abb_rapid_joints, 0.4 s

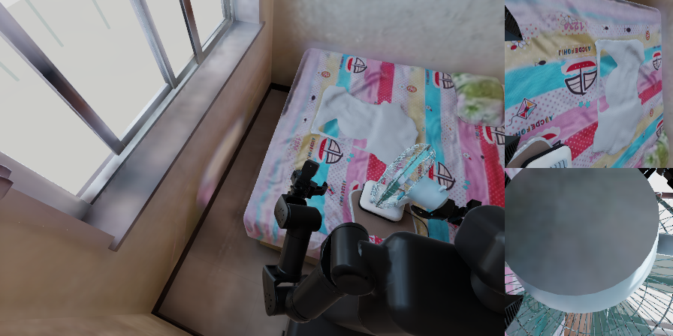R joints -30 -36 59 -54 -45 -41 56, 456 -99 189, 23 97 -8, 97 -22 11, 87. L joints 24 14 30 -152 3 71 -42, 367 330 278, 77 -24 -59, -27 -96 4, 94. Camera -152 385 1164, 47 20 -86, 32 -95 -4
T_ROB_R: MoveAbsJ [-30.1,-35.7,59.0,-54.2,-44.8,-41.2,55.5], vmax, fine, tool0;
T_ROB_R: g_MoveTo 87.1;
T_ROB_L: MoveAbsJ [23.7,13.7,29.8,-152.2,3.5,71.0,-41.5], vmax, fine, tool0;
T_ROB_L: g_MoveTo 94.4;

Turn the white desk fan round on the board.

T_ROB_R: MoveAbsJ [-30.9,-34.4,59.2,-52.3,-44.4,-41.3,56.6], vmax, fine, tool0;
T_ROB_R: g_MoveTo 39.5;
